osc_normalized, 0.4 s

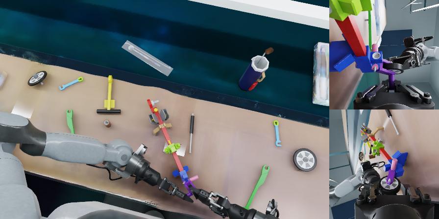R 169 -124 104, 21 89 -39, -28 -33 -90, 51. L 143 -112 99, -28 -96 -1, -3 -1 100, 12. Camera 136 -28 1060, 28 7 -96, 24 -97 0

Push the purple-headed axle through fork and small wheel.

[0.002, -0.003, -0.003, 0.000, 0.000, 0.000, 0.10, 0.020, -0.014, -0.019, 0.000, 0.000, 0.000, 1.00]
